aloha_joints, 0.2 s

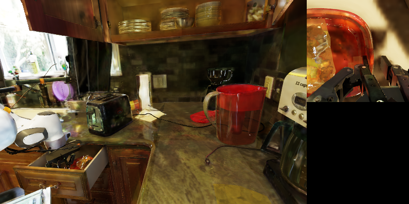R joints -55 -51 138 -132 83 151 -88, 151 434 45, 2 3 -100, -98 -20 -3, 24. Camera 214 -393 606, 51 81 -29, 83 -55 -6
[-0.958, -0.889, 2.404, -2.306, 1.446, 2.642, -1.534, 0.28]

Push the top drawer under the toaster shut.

[-0.943, -0.870, 2.387, -2.323, 1.420, 2.638, -1.511, 0.28]
